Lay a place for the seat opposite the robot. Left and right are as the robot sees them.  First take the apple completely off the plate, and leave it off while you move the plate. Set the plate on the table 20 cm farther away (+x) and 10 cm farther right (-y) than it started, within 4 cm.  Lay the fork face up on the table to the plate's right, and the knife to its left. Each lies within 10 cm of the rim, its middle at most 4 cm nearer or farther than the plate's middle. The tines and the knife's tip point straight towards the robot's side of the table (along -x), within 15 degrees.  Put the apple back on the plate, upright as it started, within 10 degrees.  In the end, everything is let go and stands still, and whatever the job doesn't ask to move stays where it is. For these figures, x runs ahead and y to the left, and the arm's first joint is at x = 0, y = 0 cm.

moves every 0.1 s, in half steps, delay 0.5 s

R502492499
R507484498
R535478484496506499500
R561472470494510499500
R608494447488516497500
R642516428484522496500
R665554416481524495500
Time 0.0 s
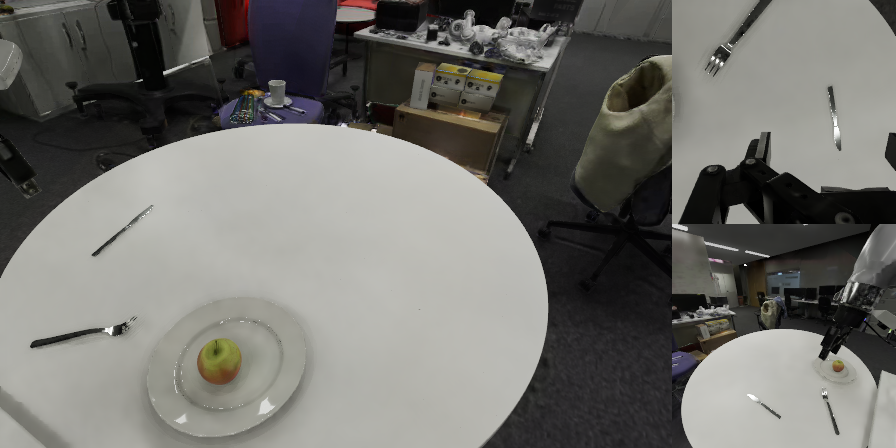C539 R382579370490596526418477553088e366477243

R676584406479526495500
R677606404478524497500
R679618411478524497500
R682622416478524499500
R683626420478524499500
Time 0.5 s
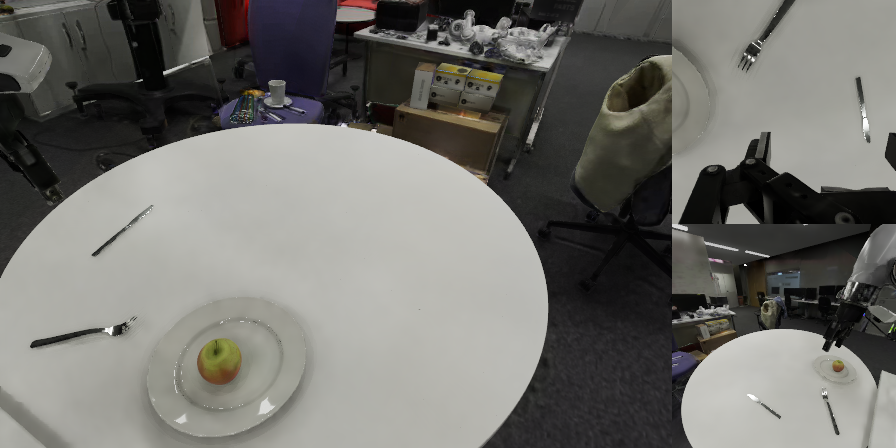C539 R400581363495598522424482563088e365477246

R668620431480520499500
R655614442482518500500
R615598463485512500500
R583582480489506501500
R551558494494502500500
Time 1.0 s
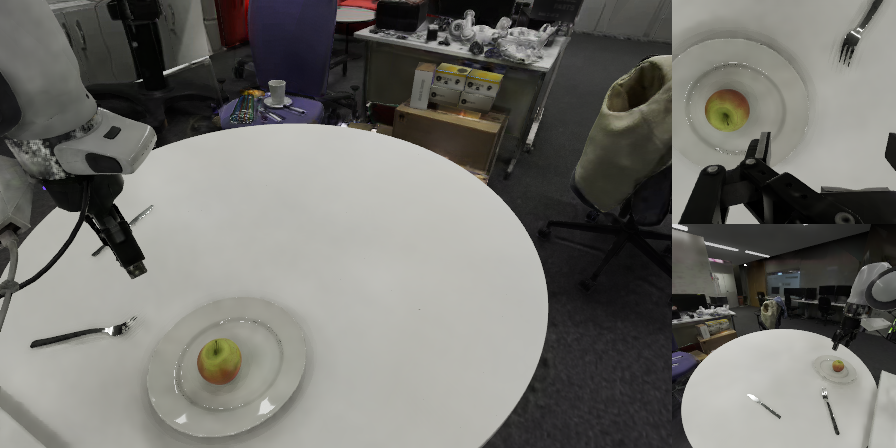C539 R432600344500600509437493577088e370473260

R532536502
R522516503
R518504502
R516496500
R516496500
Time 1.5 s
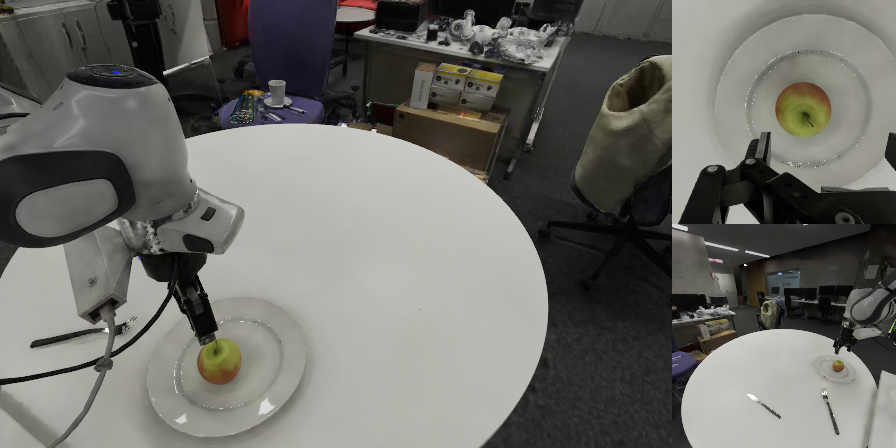C539 R450618335499600501445499583088e386472278

R516496500
R515496500
R513496499
R511498499
R507500498
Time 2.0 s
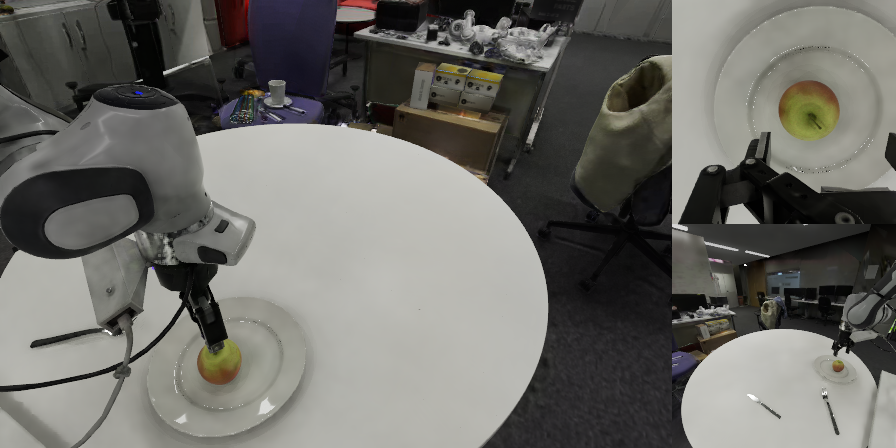C539 R451621336499600500445500583088e391472282

hold
hold
hold
hold
hold
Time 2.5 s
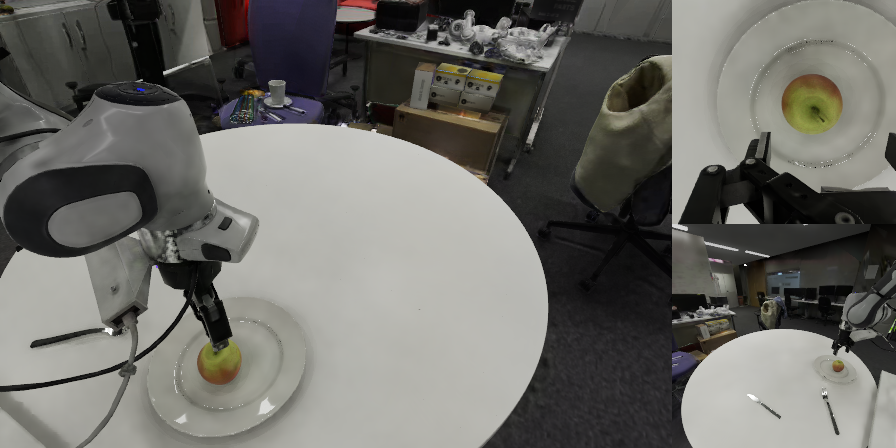C539 R453620336500600500444500583088e391473282

hold
R500508502
R500518502
R500548500
R498576500
R496600499
R494612499
R494604500
R495592503
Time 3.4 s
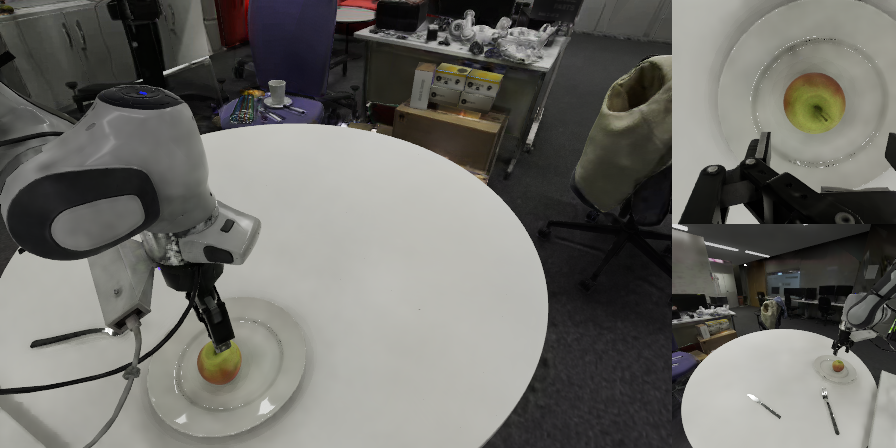C539 R454622336501600500444500583088e394474285

R498564510
R499542512
R499522512
R498508510
R496500509
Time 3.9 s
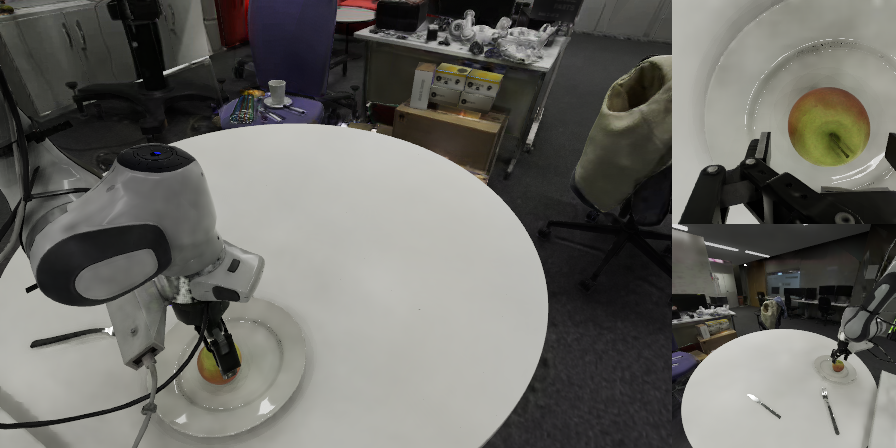C539 R454639334501600499443501582088e404479295

R496498507
R494498507
R494498507
R495498505
R497498503
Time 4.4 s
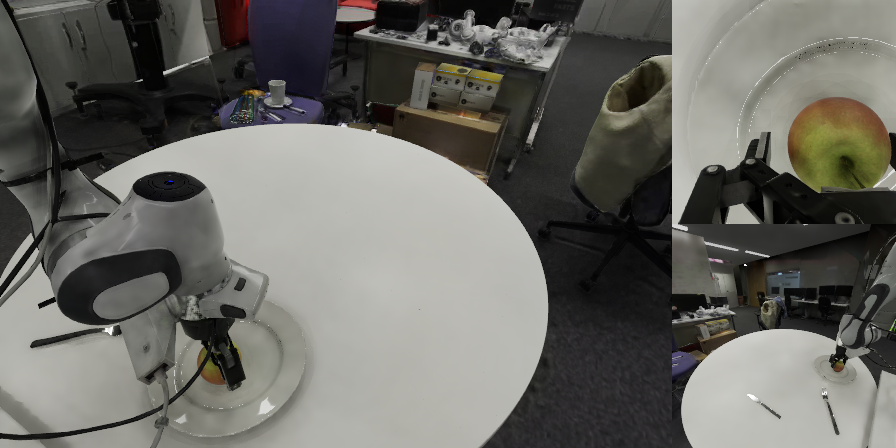C539 R454645335501600499443501582088e409483301

hold
hold
hold
R500498500500500500460
R498498500500500500460
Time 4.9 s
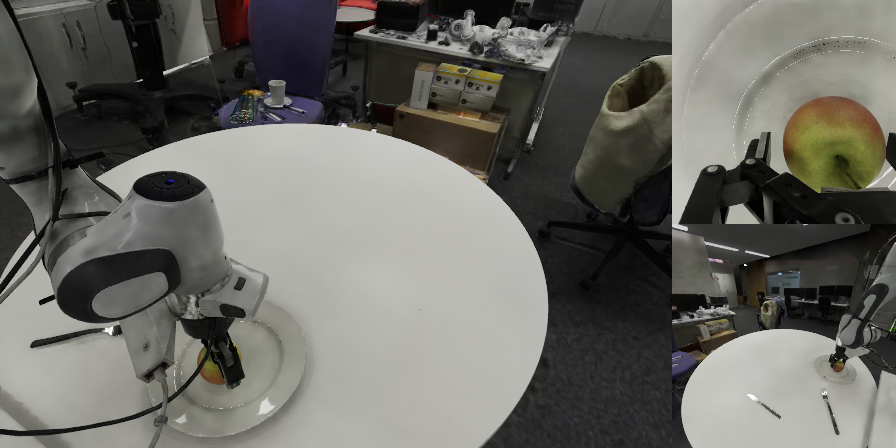C539 R453644336500600500444500583088e409483301

R498498500500500500460
R498498500500500500460
R498500500500500500460
R498500500500500500460
R498488500500500500460
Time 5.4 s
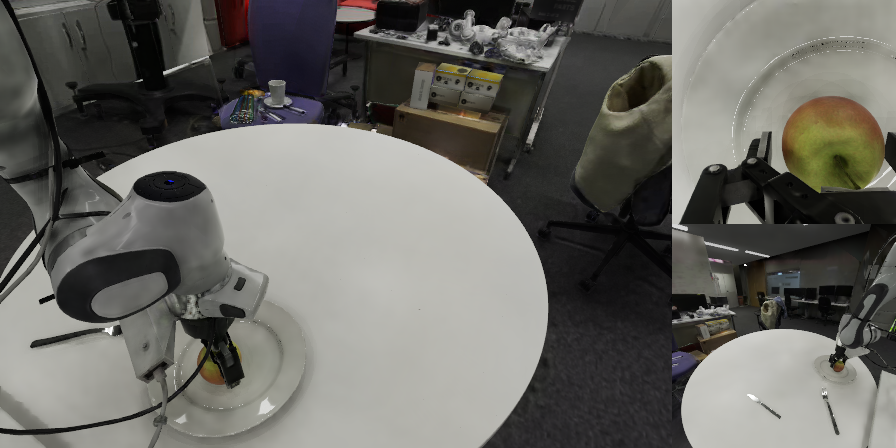C539 R454644336500600500444500583076e409483301

R498474500500500500460
R503448497
R506422493
R524422477
R544430464
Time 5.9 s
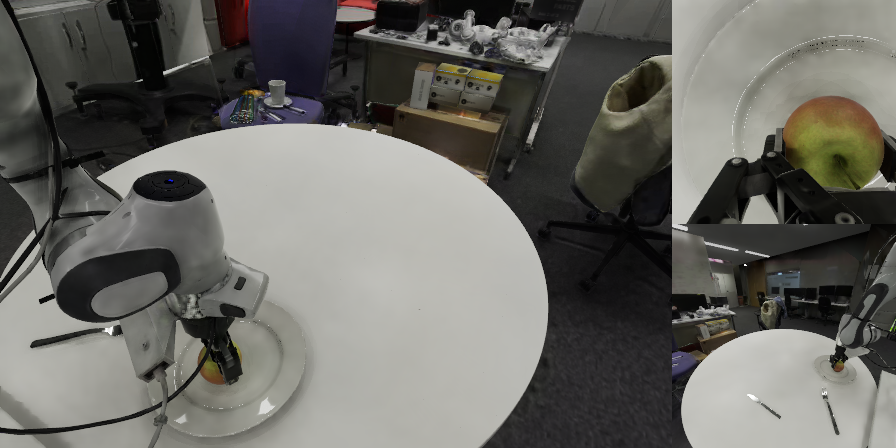C539 R454644336500600500444500583067e408482300

R576452445
R599472432
R621488427
R632496428497498505490
R634504433497498505490
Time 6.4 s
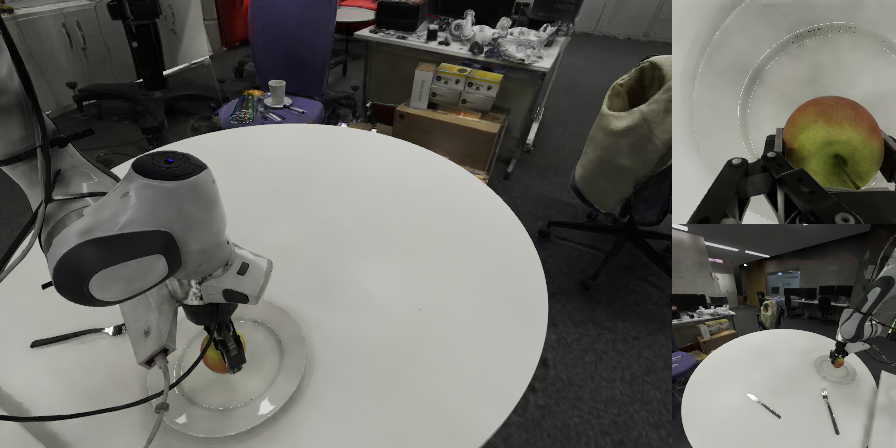C539 R457636336501600502444499583067e406479295

R638510436497500505490
R634518441495500505490
R630522442495500505490
R609540453497498505490
R590556463497498505490
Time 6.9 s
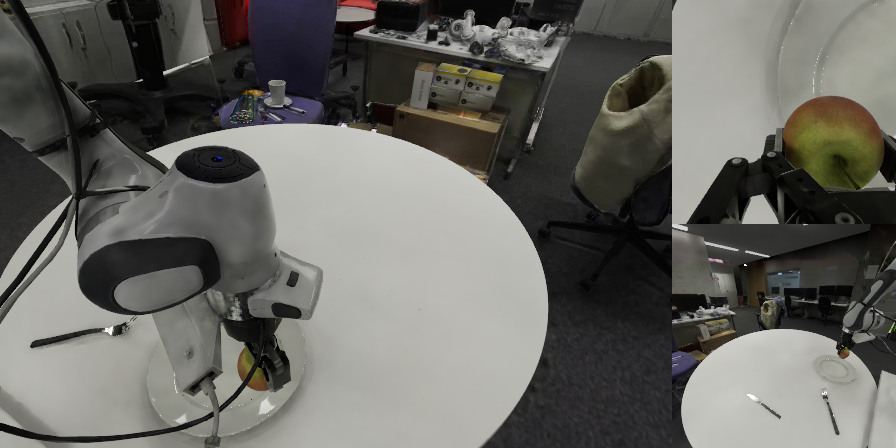C539 R478630323502600502444499583067e408479291

R557572477496498507490
R535580490496500507490
R519576499497500505490
R514568503
R514550503
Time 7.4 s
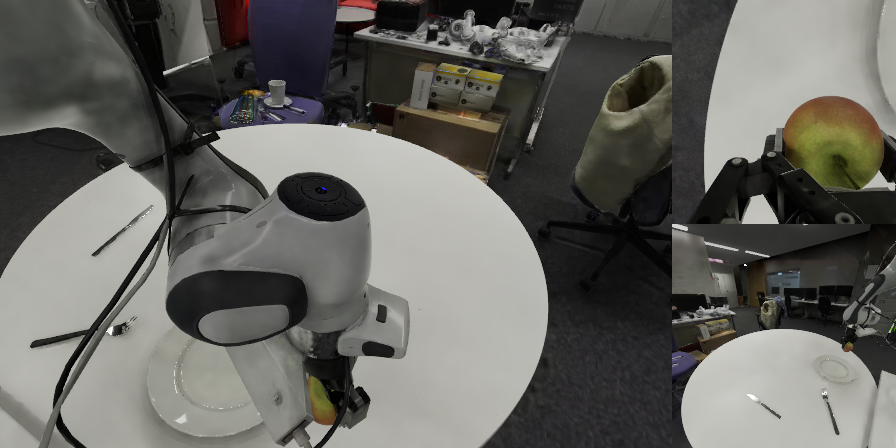C539 R500633313503600502444500583067e419485291

R514534503
R514520501
R512512501
R510508500
R510508500
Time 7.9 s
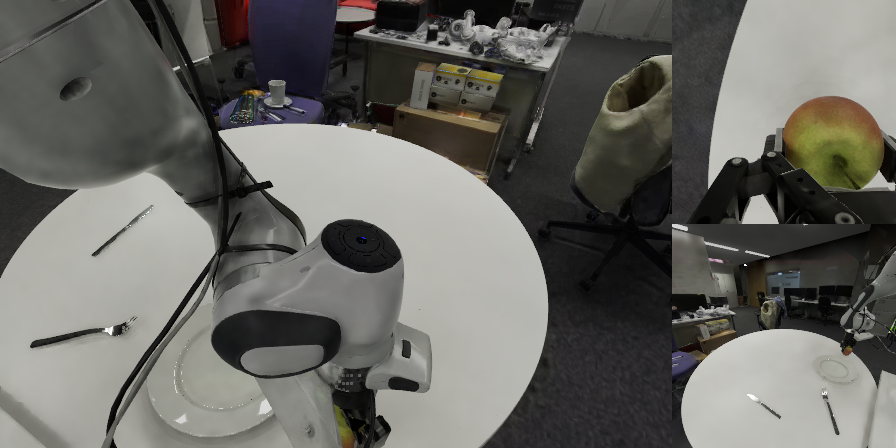C539 R502644311499600500444500583067e428492294

R508508500
R506506500
R502504499
hold
hold
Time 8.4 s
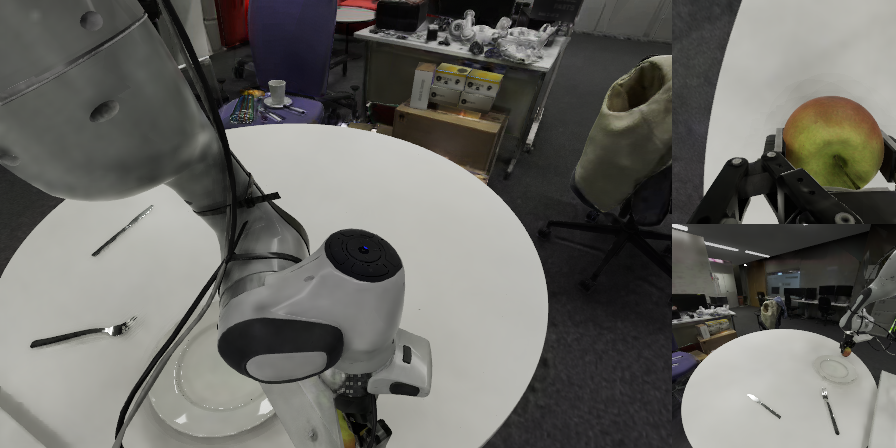C539 R503646311500600500444500583067e430494295

hold
R498498500500500500522
R498498500500500500522
R498482500500500500522
R498468500500500500515
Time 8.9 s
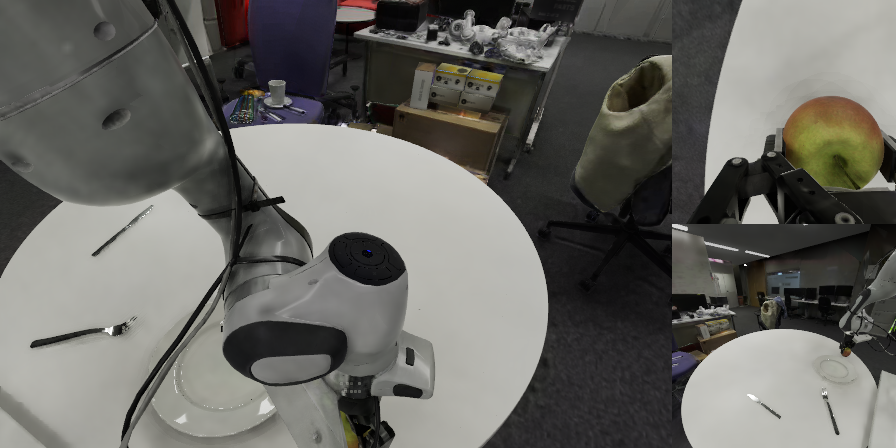C539 R504647311500600500444500583067e431494295

R498428500500500500507
R496392499
R476382498
R456384495497500505500
R404418497494500509500
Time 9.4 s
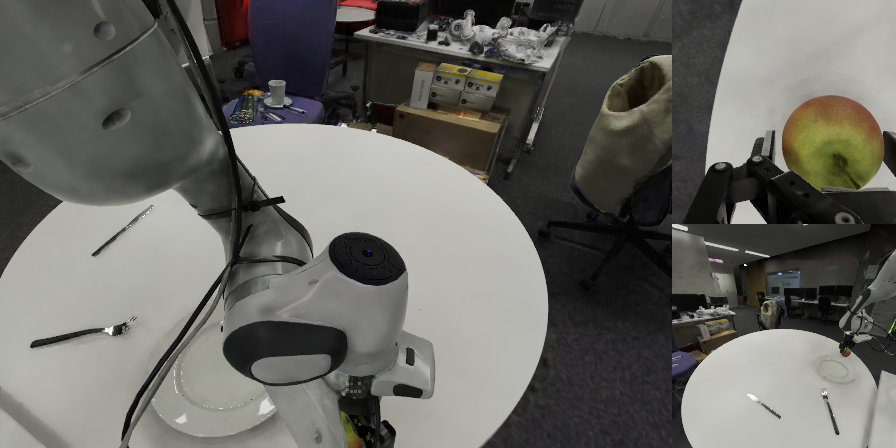C539 R504646311500600500444500583088e430493295

R360448498491502512500
R316472501488502514500
R289482503488502516500
R274482503488502516500
R271480502488502514500
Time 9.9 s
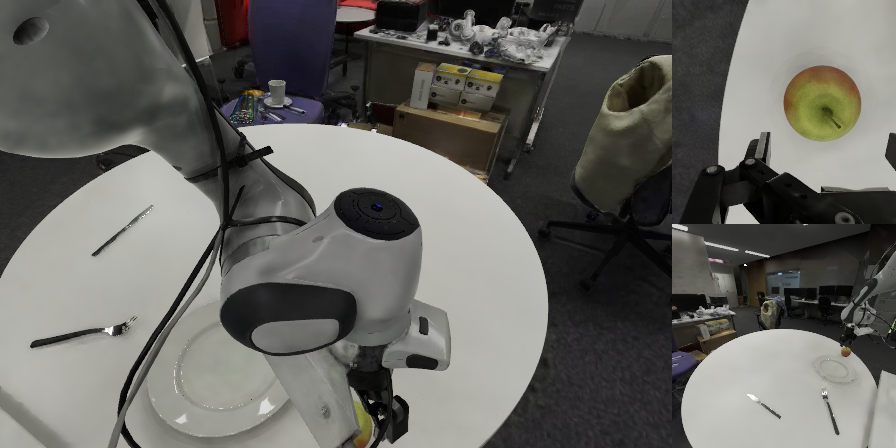C539 R505631313501600502443499582088e422487292

R271476500489504512500
R273476501489504512500
R279482502489504510500
R285486502489502510500
R317506497492502508500
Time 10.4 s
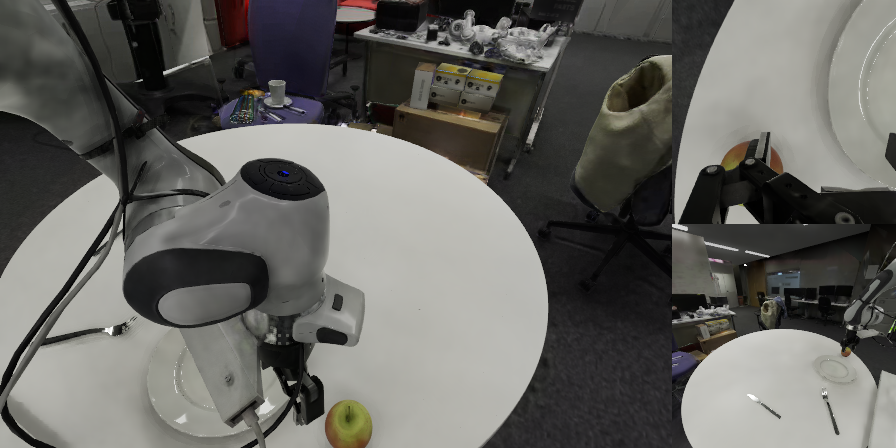C539 R473630316492600496443499582088e407478288

R347526495492502508500
R397538493495504505500
R438546493498506501500
R468540494
R483534496
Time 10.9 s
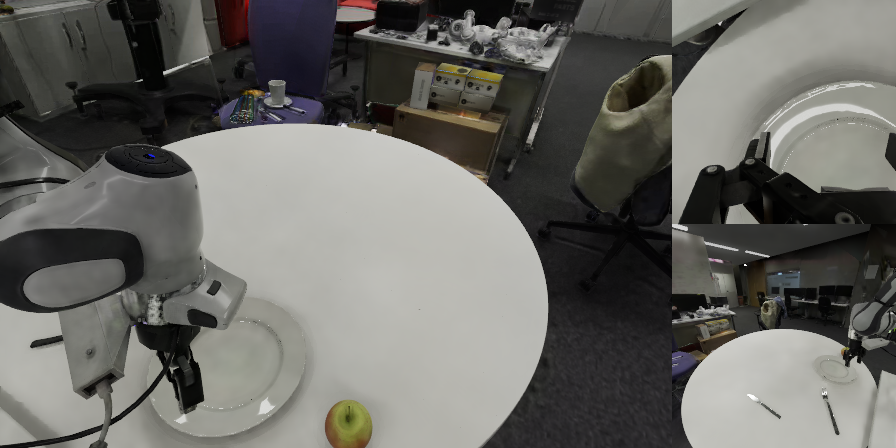C539 R436631319485598490442499582088e394473284

R486522497
R488512499
R489506501
R491502504
R491502504
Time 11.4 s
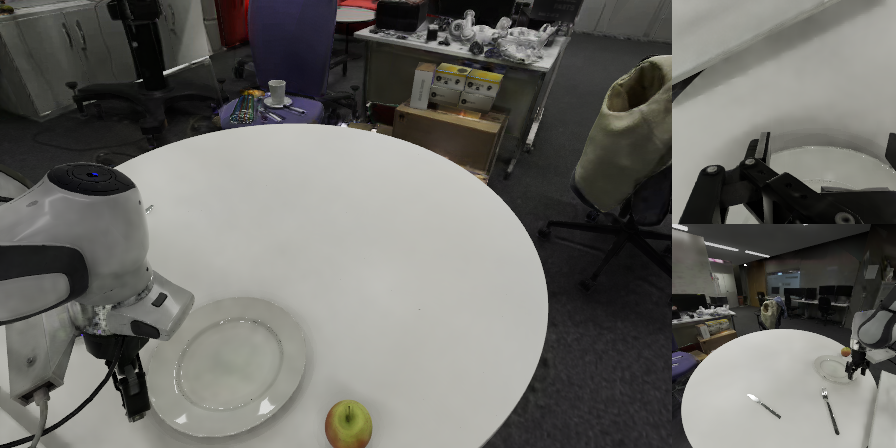C539 R425637319483598490443499582088e392473286

R491502504
R491502502
R494502499
R497500497
R499500496
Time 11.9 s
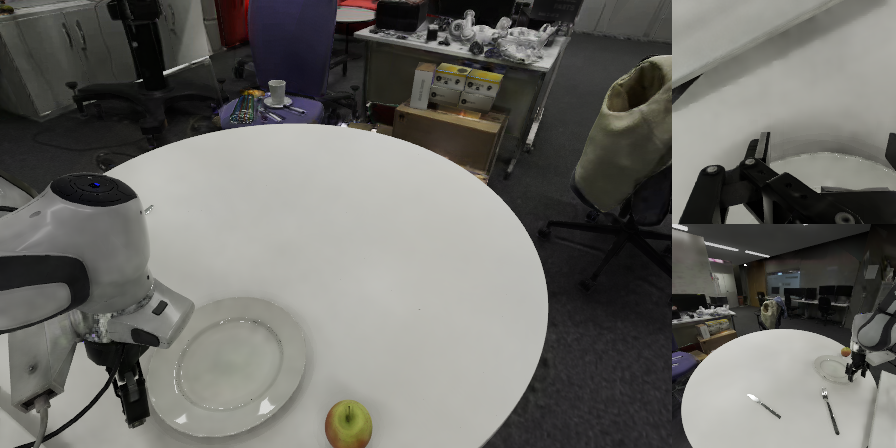C539 R424638318483598489444499583088e394474288

R501500496
R501500496
hold
hold
hold
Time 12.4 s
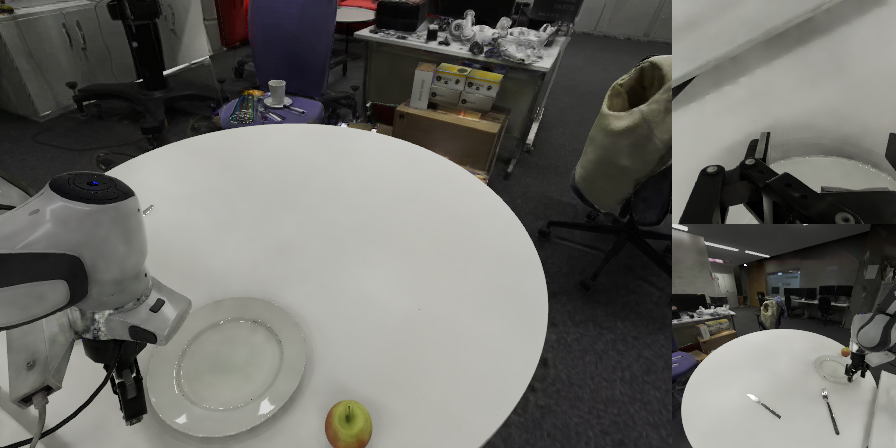C539 R423639319483598489444500583088e394474288

hold
R499506498
R499512498
R500532498
R500550500
R500564500
R500570502
R500560506
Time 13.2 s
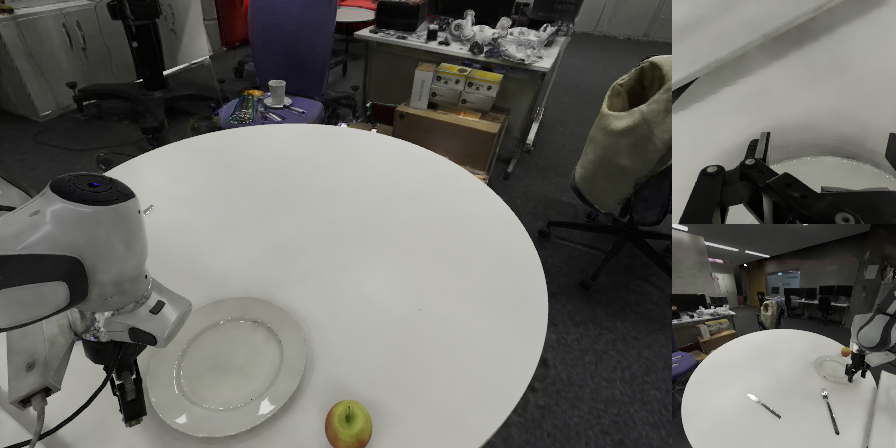C539 R423639318483598489444500583088e395475290

R504550509
R506532510
R508520510
R512510511
R514504512
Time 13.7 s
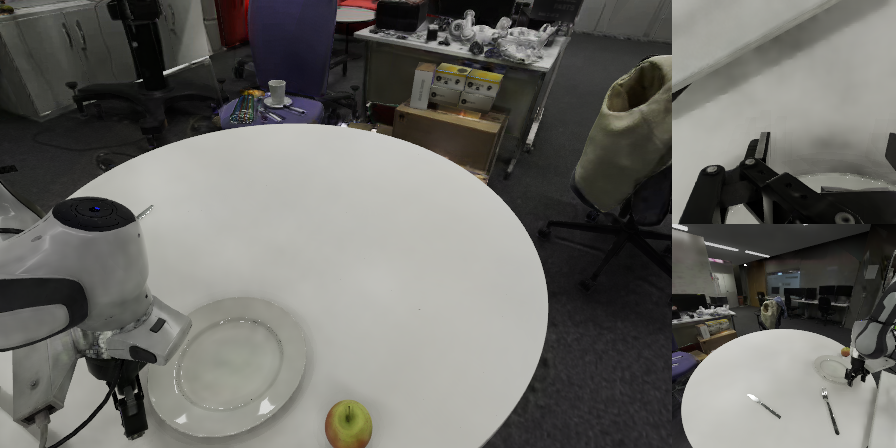C539 R422647317484598489446501584088e401478297

R522502518
R530502522504496499500
R544502530504496499500
R555502534505496497500
R570504542505496497500
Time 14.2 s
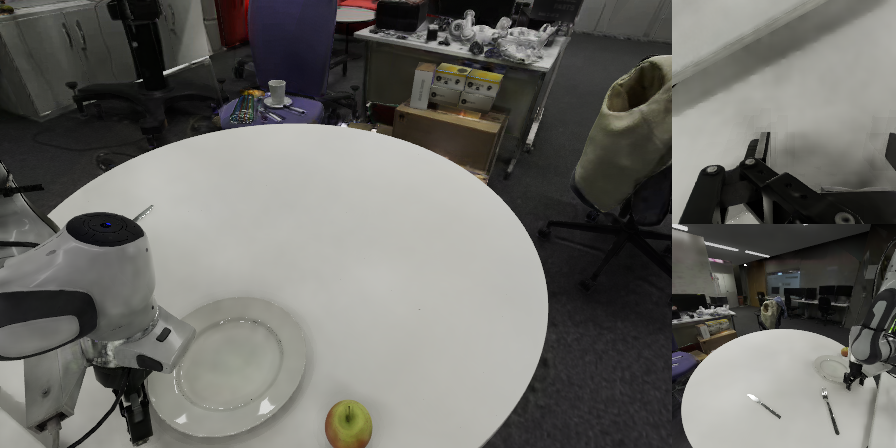C539 R423651318484598488445501584088e405482302

R580504549505496497500
R591504558505496495500
R598504562505494495500
R601506565505494495500
R603506567503494495500
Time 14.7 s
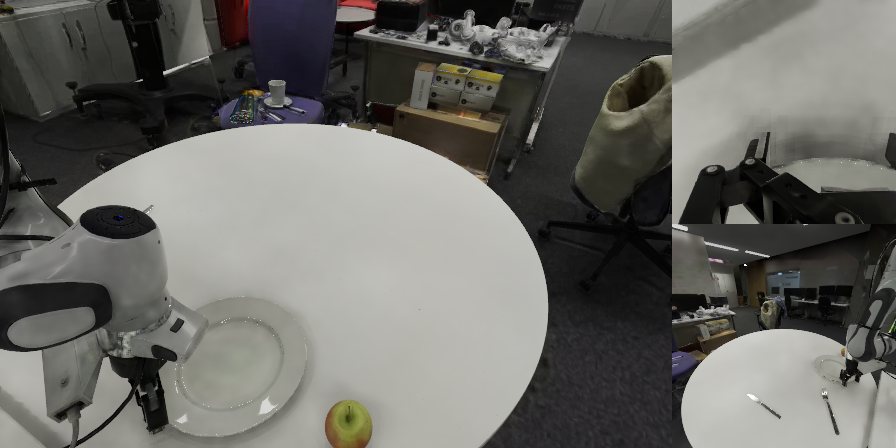C539 R429651323486599491446501584088e407483303

R603506567503494497500
R605508568503494497500
R603508567503496495500
R603508567503494495500
R598508562503494495500
